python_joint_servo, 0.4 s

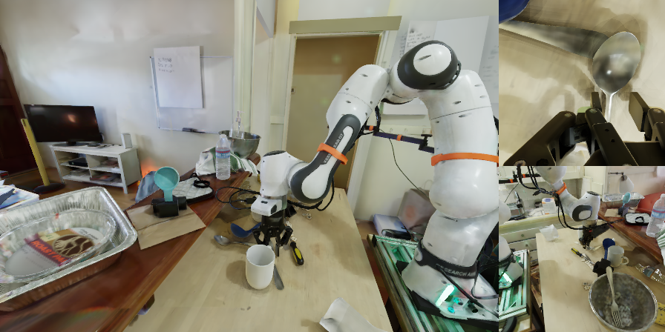R joints -46 25 47 -136 -18 148 -103, 483 55 20, -8 15 -99, -90 -45 1, 35. Camera 419 598 529, 26 -90 -34, -96 -29 4
arm.servo_j([-0.806, 0.430, 0.819, -2.375, -0.312, 2.588, -1.792])
arm.gripper.move(0.035)

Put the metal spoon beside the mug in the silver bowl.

arm.servo_j([-0.798, 0.452, 0.810, -2.360, -0.318, 2.586, -1.788])
arm.gripper.move(0.034)
